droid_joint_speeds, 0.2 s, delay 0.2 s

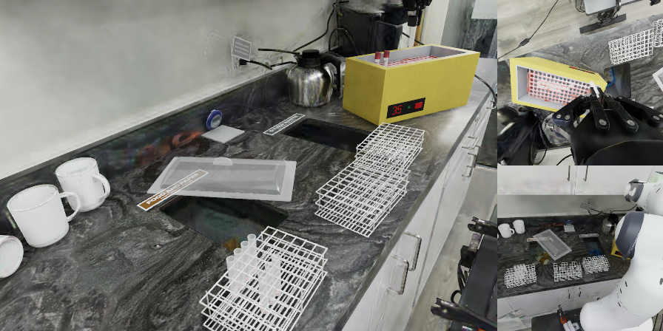R joints -9 2 -19 -108 1 110 -22, 510 -265 281, 0 -2 -100, 12 99 -2, 12. Camera 105 671 414, 66 -57 -49, -68 -73 -7

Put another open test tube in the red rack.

[-0.10, 0.25, -0.01, 0.05, 0.10, 0.17, 0.09, 1.00]
